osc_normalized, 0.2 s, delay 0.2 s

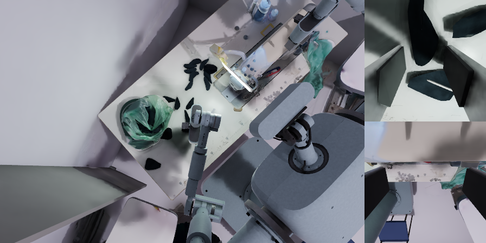R 313 -418 313, 0 -1 -100, -2 -100 1, 88. L 351 70 18, -1 0 -100, 66 -75 -1, 44. Camera 257 237 1312, 12 -12 -99, -69 -73 0

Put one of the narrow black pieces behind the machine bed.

[0.000, 0.000, 0.000, 0.000, 0.000, 0.000, -0.99, 0.001, -0.004, -0.010, 0.000, 0.000, 0.000, 0.01]
